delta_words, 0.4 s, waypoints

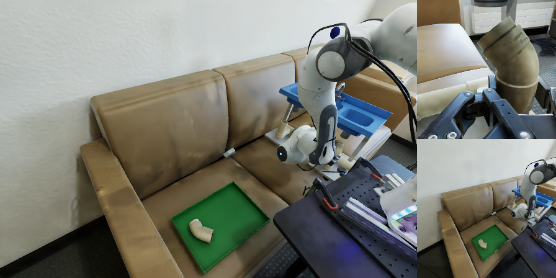R 673 667 707, 93 22 29, 30 0 -95, 49. Camera 820, 5 66 75, 100 -7 0

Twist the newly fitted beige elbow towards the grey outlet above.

R down 7 near 2 tipnear 2 cw 21 tipright 1 close 41
